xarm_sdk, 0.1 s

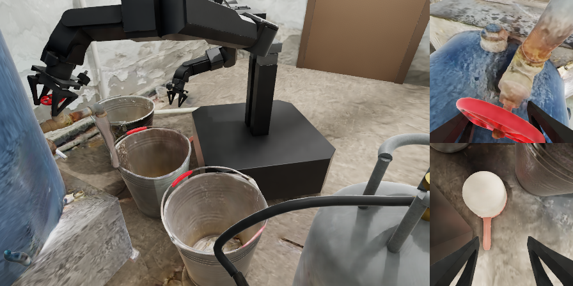R 390 -304 270, 32 37 -87, 76 -65 0, 59. L 742 409 637, 50 19 -84, -76 57 -32, 59. Base. Camera 427 1117 956, -15 -81 -56, -98 19 0
right.set_servo_cartesian([390.2, -303.8, 269.5, 179.8, -29.2, 49.3])
right.set_gripper_position(505)
left.set_servo_cartesian([742.4, 409.1, 636.9, -159.4, 25.7, -117.9])
left.set_gripper_position(500)
base.move(0.0, 0.0, 0.0)

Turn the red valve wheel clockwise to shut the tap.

right.set_servo_cartesian([390.1, -303.8, 269.4, 179.8, -29.2, 49.3])
right.set_gripper_position(510)
left.set_servo_cartesian([737.0, 399.9, 644.5, -160.1, 27.3, -129.4])
left.set_gripper_position(459)
base.move(0.2, 0.1, -0.1)
